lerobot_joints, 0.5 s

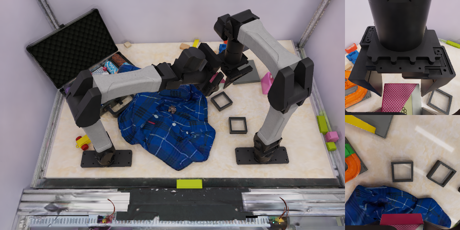R joints 26 96 94 -89 1 87, 243 -141 188, -1 -3 -100, -88 -48 2, 74. L joints -62 93 73 -11 0 0, 225 -108 190, 41 -75 -52, -87 -48 0, 63. Camera -325 20 950, 48 2 -88, -1 -100 -3
{"right_j1.pos": 25.9, "right_j2.pos": 96.2, "right_j3.pos": 94.4, "right_j4.pos": -89.0, "right_j5.pos": 1.1, "right_j6.pos": 87.4, "right_grip.pos": 100, "left_j1.pos": -61.5, "left_j2.pos": 92.9, "left_j3.pos": 72.5, "left_j4.pos": -10.6, "left_j5.pos": -0.4, "left_j6.pos": -0.3, "left_grip.pos": 85}

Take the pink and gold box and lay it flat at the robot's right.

{"right_j1.pos": 25.9, "right_j2.pos": 96.2, "right_j3.pos": 94.4, "right_j4.pos": -89.0, "right_j5.pos": 1.2, "right_j6.pos": 87.4, "right_grip.pos": 65, "left_j1.pos": -61.7, "left_j2.pos": 92.9, "left_j3.pos": 72.5, "left_j4.pos": -10.8, "left_j5.pos": -0.5, "left_j6.pos": -0.3, "left_grip.pos": 65}
